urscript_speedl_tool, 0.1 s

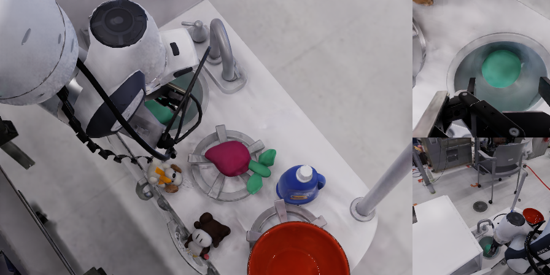R -92 946 432, 4 99 15, -90 -3 44, 79. Camera 983, 0 94 35, 100 0 0

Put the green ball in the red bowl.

speedl(in_tool([0.004, 0.004, 0.132, 0.00, 0.00, 0.00]), a=5)
rq_move(23)
